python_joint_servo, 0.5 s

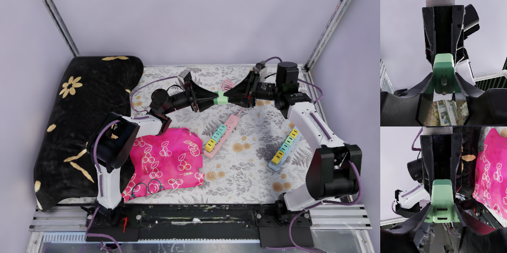R joints 5 87 67 -8 -61 61, 345 -106 289, 34 91 -23, -1 -24 -97, 26. L joints -30 113 62 70 44 -108, 347 -60 279, 24 -95 21, 0 22 98, 27. Camera -178 19 964, 51 1 -86, 0 -100 -1
right.servo_j([0.092, 1.525, 1.174, -0.147, -1.064, 1.064])
right.gripper.move(0.026)
left.servo_j([-0.521, 1.981, 1.074, 1.226, 0.764, -1.876])
left.gripper.move(0.027)

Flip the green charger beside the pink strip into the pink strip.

right.servo_j([0.088, 1.521, 1.178, -0.178, -1.058, 1.053])
right.gripper.move(0.013)
left.servo_j([-0.514, 1.968, 1.052, 1.260, 0.781, -1.884])
left.gripper.move(0.044)
